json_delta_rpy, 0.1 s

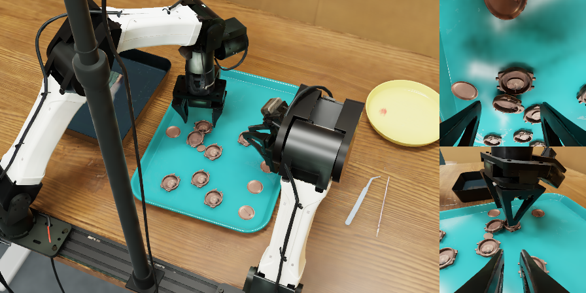R 337 -93 72, 22 93 -29, 97 -23 -2, 13. L 353 26 46, -15 -3 -99, 23 -97 0, 58. Camera -343 -303 999, 55 22 -81, 38 -93 0

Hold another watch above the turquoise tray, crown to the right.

{"right": {"grip": 0.15}, "left": {"position": {"x": 2.6, "y": -0.7, "z": -3.9}, "rotation": {"roll": -0.1, "pitch": -0.2, "yaw": -0.1}}}
